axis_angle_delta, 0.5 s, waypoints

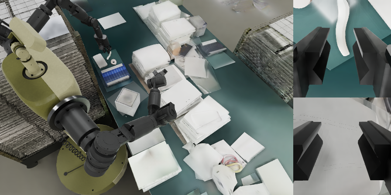R 683 -58 120, 70 33 -64, 71 -22 67, 34. L 544 451 84, 18 12 -98, -55 84 1, 23. Camera -12 -624 1235, 36 38 -85, 73 -69 0

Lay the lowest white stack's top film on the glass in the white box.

right position: -8.3 1.6 1.1; rotation: 0.03 0.99 -0.14 5.9; gripper: 3.7
left position: 0.0 0.0 0.0; rotation: 0.80 0.60 0.00 0.1; gripper: 2.4
